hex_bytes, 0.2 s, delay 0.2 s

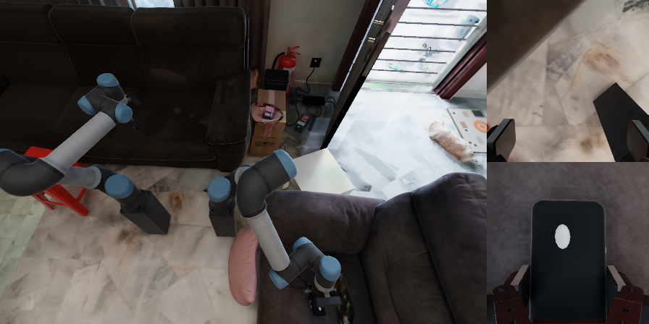R 328 1197 21, 2 94 -34, -100 0 -6, 54. L -601 958 831, 0 100 -3, 71 -2 -71, 85. Camera 1698, 0 85 53, 100 0 0

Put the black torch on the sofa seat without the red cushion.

800800800800800800016800800800800800800000
